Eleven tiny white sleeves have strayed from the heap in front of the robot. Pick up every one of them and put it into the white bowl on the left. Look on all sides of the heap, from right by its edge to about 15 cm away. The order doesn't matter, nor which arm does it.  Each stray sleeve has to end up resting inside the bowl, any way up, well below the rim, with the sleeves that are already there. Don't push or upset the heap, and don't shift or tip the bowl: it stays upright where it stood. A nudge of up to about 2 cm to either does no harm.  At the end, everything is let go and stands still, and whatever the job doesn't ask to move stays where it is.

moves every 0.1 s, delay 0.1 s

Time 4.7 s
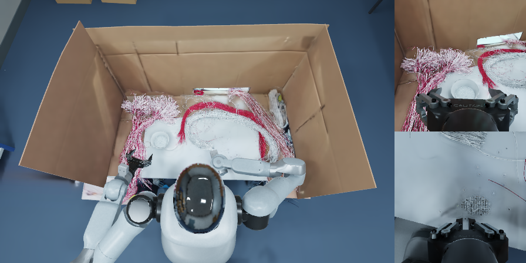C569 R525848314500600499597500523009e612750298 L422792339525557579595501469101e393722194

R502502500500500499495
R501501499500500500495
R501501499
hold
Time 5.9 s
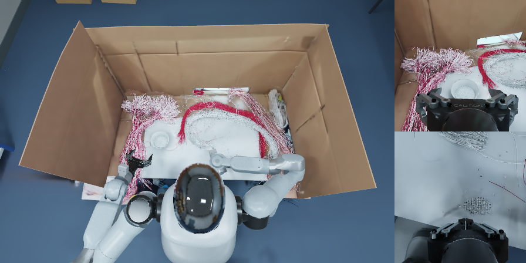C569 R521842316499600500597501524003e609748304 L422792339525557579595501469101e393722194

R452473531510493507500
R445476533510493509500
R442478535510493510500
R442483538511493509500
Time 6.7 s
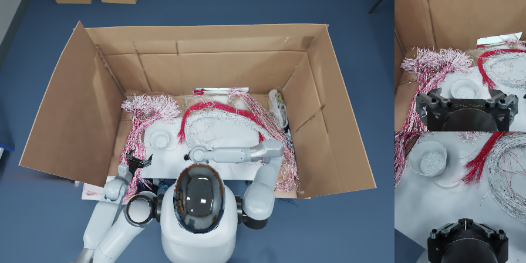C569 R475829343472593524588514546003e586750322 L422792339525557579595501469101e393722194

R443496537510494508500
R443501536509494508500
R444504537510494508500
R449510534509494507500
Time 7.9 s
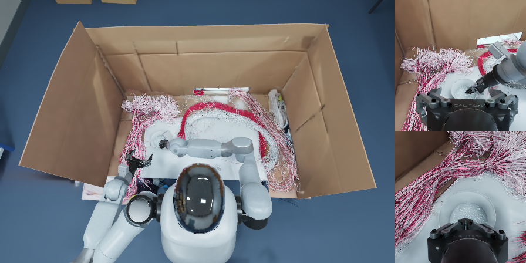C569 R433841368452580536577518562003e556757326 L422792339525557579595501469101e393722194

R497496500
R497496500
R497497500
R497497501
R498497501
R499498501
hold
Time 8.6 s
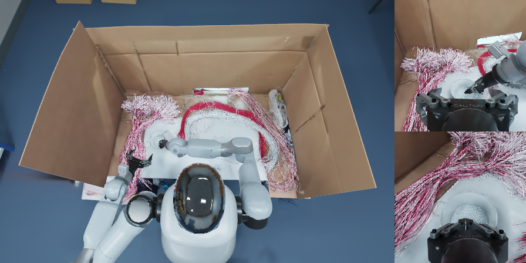C569 R432840368452580536576518562003e556757326 L422792339525557579595501469101e393722194

hold
R500499500500500500514
R500499500500500500511
R503493499500500500507
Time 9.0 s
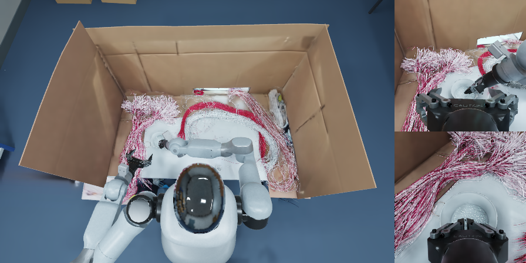C569 R432840368451579537576518562013e557757326 L422792339525557579595501469101e393722194

R507487498
R520481493499500499500
R531478487498501499500
R545479481496502496500
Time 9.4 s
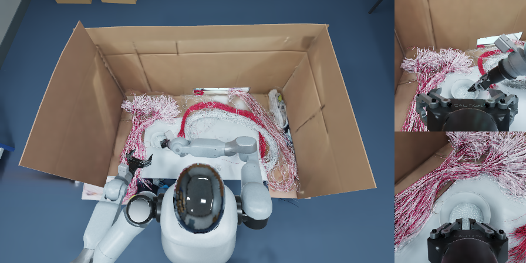C569 R441833366453581536578518560014e565755326 L422792339525557579595501469101e393722194

R553482475493503494500
R557486474493504494500
R559491474493504493500
R559495472492504493500
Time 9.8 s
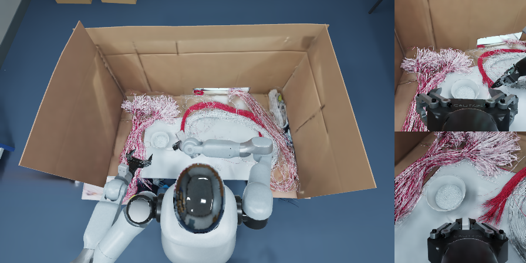C569 R466829356465589530583515553014e582751323 L422792339525557579595501469101e393722194

R559496475492504493500
R560500475492504493500
R561501475492504493500
R561504475492504492500e536477486
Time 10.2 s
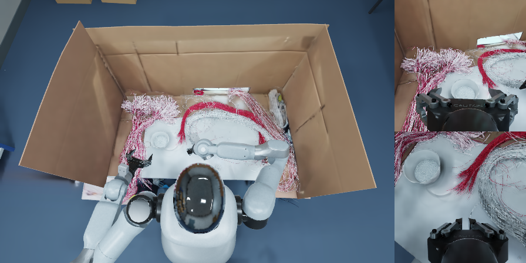C569 R492829346477595520588512545014e598745317 L422792339525557579595501469101e393722194

R561505475492505492500e534475485
R562508475492505492500
R562510475492504492500
R560513475492504492500
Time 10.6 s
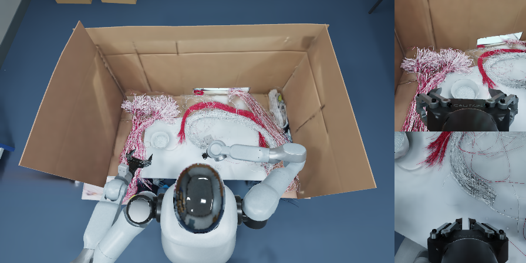C569 R517832337489599510592506538014e612737309 L422792339525557579595501469101e393722194

R559514476492505492500
R553516477493504493500
R547517479493504494500e516484485
R535518482496502497500e512485489
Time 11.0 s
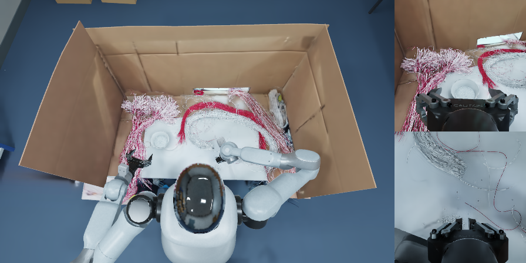C569 R539838328499600500595501532014e621732301 L422792339525557579595501469101e393722194

R529517491
R518514492
R510513493
R504508495e499495504
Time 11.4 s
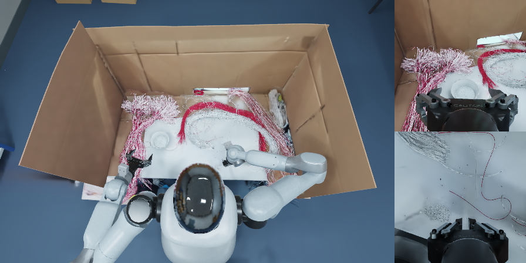C569 R547843326500600501595500532014e624728298 L422792339525557579595501469101e393722194

R503504496e499494505
hold
hold
hold
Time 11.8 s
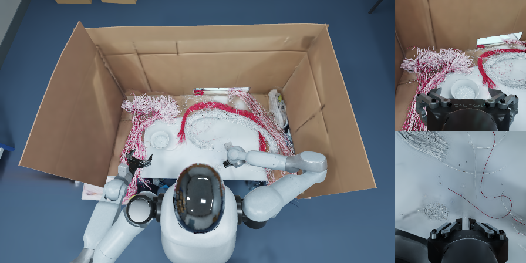C569 R547844325500600500595500531014e624728298 L422792339525557579595501469101e393722194

hold
R500504499
R500507500
R501508500
R501508499e496494510
R501506499e496491512
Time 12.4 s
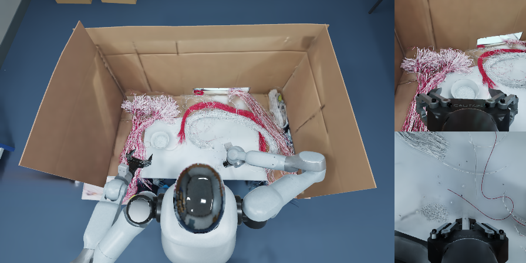C569 R547847325500600500595500531014e623728299 L422792339525557579595501469101e393722194

R502503501
R501502501500500500495
R500502500500500500495
R501502500500500500495e497494507
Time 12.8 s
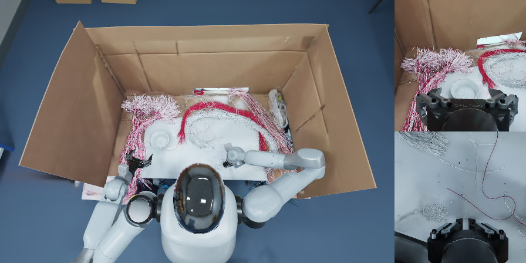C569 R547848325500600500595500531009e622726302 L422792339525557579595501469101e393722194

R501501499500500500495e497494507
R501501499499500500495
hold
hold
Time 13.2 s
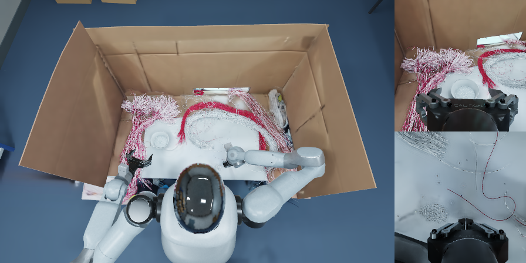C569 R547848325500600500595500531003e622725303 L422792339525557579595501469101e393722194

hold
R498495501500500500508
R496489502
R484481509502499501500
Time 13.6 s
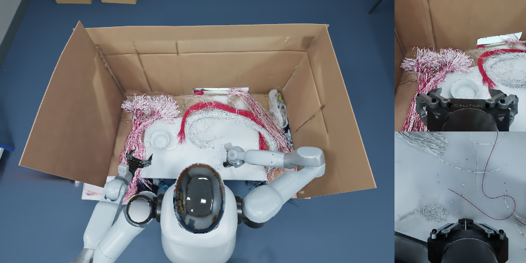C569 R547847325500600499595500531004e621724305 L422792339525557579595501469101e393722194

R473476516503498502500e490490518
R457475523506497505500e485493524
R450476527508495507500
R442478525508494508500
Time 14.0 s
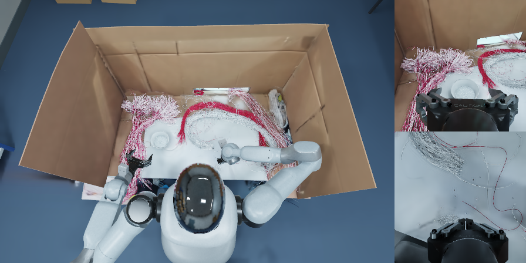C569 R532838332494600505594504535004e615723312 L422792339525557579595501469101e393722194

R439480528509495508500
R437484527509495508500
R438487526509495507500
R437489524508495508500
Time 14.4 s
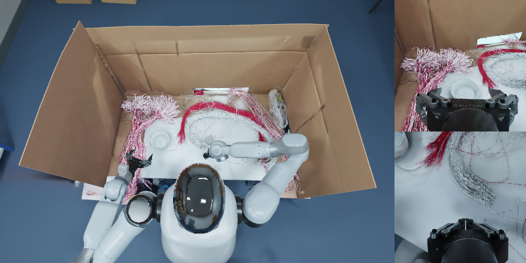C569 R505831342482597517590509543004e604727321 L422792339525557579595501469101e393722194

R437491525508495508500e468522516
R438494526509495507500e466526513
R437496523508496508500
R436497524508496508500
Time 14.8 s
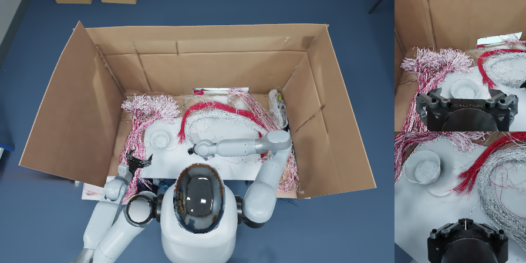C569 R478829351469591527585514551004e590736328 L422792339525557579595501469101e393722194

R438499526508495507500
R438503526508495507500e461526504
R439506528508496507500e461531499
R444513522506497507500
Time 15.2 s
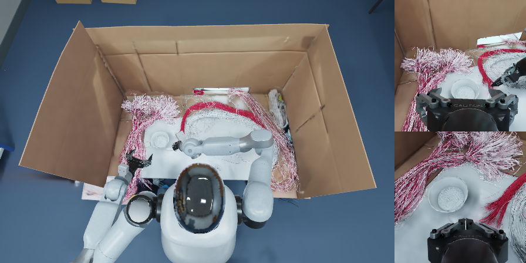C569 R451829361456583534579517559004e573744331 L422792339525557579595501469101e393722194

R449515523505498505500
R462519520503499502500
R472521516e469520492
R486520511e481519490
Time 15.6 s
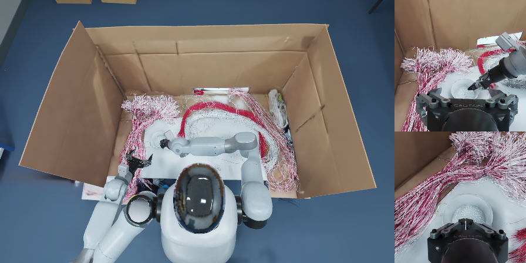C569 R433836368451579538576517563004e559751330 L422792339525557579595501469101e393722194

R492516505
R498507505
R500501503
hold
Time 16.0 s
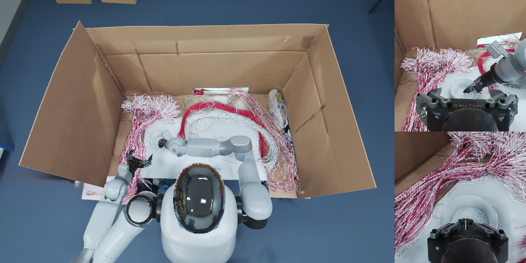C569 R432840369452579537577518562004e555755328 L422792339525557579595501469101e393722194

hold
R500499500500500500514
R500498501500500500511
R503492499500500500507
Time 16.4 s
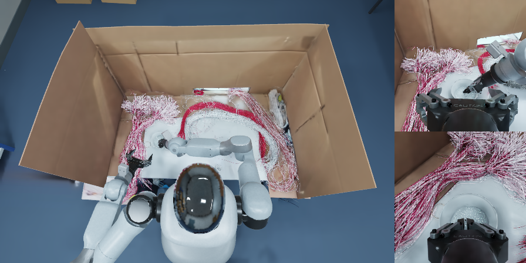C569 R432840369451579537577518562014e556755328 L422792339525557579595501469101e393722194

R506487496
R517481487499501499500
R527477479497501497500e529500496
R539479469493502494500e533500493
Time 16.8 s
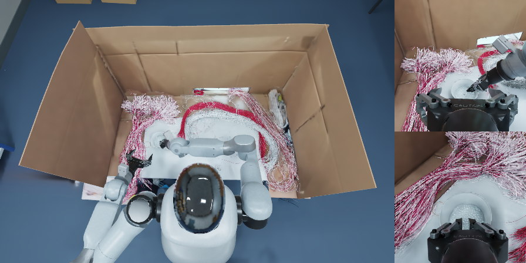C569 R439834365455581537578516560014e562754328 L422792339525557579595501469101e393722194

R546483462491504492500
R550489458490503491500
R550493457490503492500
R552498460490504491500
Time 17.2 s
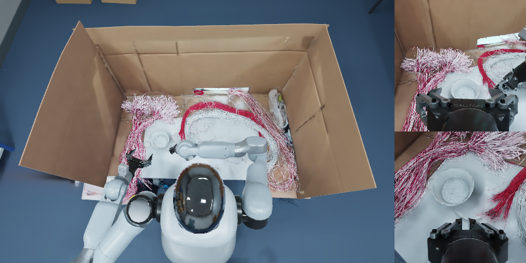C569 R462830350469591527584513553014e575752325 L422792339525557579595501469101e393722194

R551501458490504491500
R551503459490504491500e526486497
R552506459490504490500e525482499
R554509464491503489500
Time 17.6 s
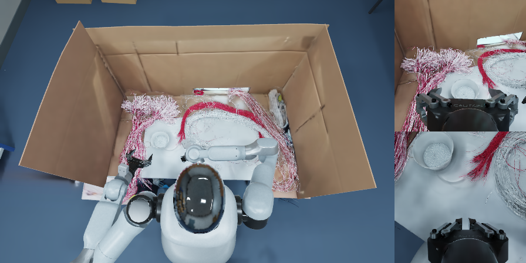C569 R484832333485598514589508545014e586749322 L422792339525557579595501469101e393722194

R552512462490503490500
R546515466491504491500
R539517469492503493500e514486499
R530518476495502496500e512484502
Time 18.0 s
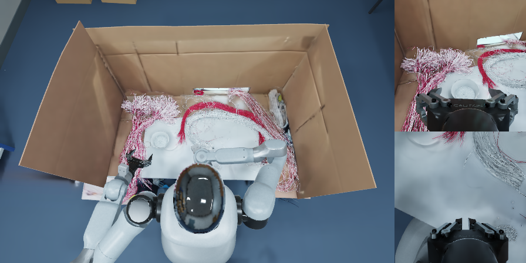C569 R503838318498600501592502540014e594746320 L422792339525557579595501469101e393722194

R525517486499500497500
R515514490
R507512493
R503507497e499496503
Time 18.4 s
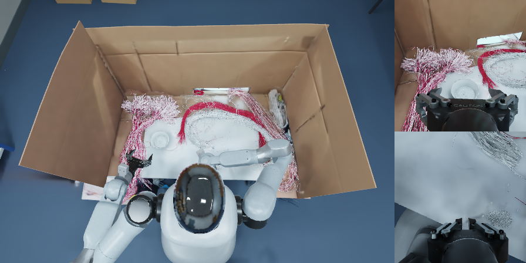C569 R510843315500600500592500540014e597743320 L422792339525557579595501469101e393722194

R503503498e499494505
hold
hold
hold
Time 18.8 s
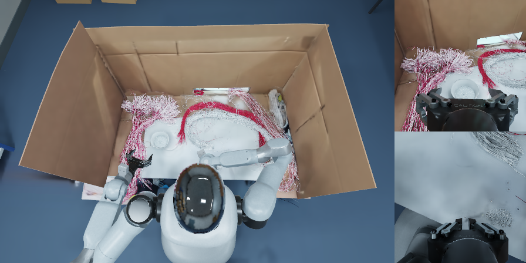C569 R510844315500600500592500540014e597742320 L422792339525557579595501469101e393722194

hold
R499503500
R499506500
R500508500
R501508498
R501506498e496496505
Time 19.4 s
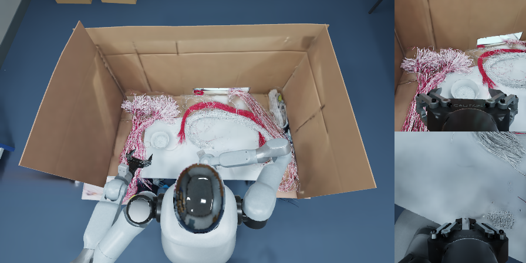C569 R510847315500600500592500540014e596742320 L422792339525557579595501469101e393722194

R501505499e496494506
R501503502500500499495
R501502501500501500495
R501502501500501500495
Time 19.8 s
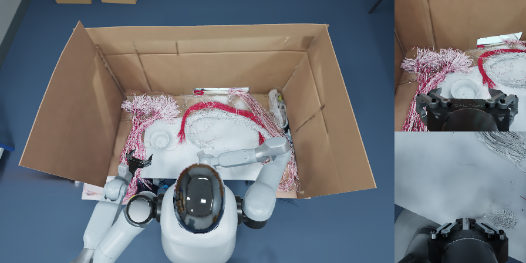C569 R510848315500600500592500540010e595742322 L422792339525557579595501469101e393722194

R502502500500500500495
R501502500500500499495
R501501499
hold
